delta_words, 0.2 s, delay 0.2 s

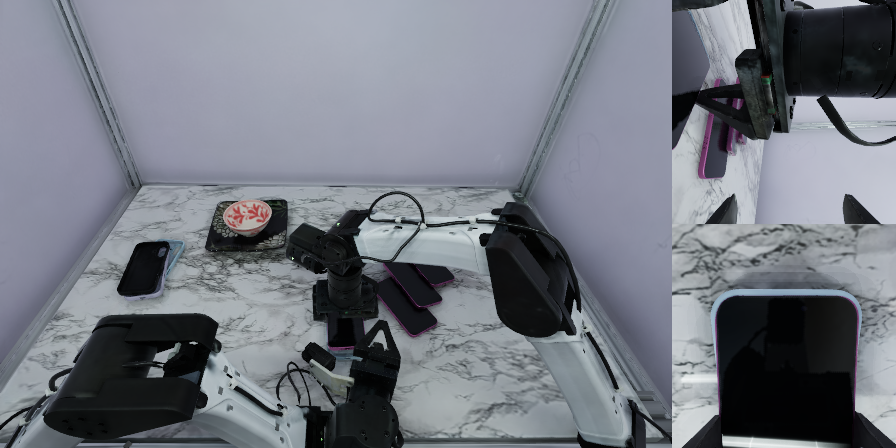R 26 614 444, 4 98 17, 100 -4 3, 71. L 78 531 340, 24 1 97, 2 -100 0, 62. Camera 645, 1 65 76, 100 -1 0

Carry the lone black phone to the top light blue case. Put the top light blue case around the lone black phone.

R down 1 away 3 tipaway 1 open 21 L right 0 tipaway 0
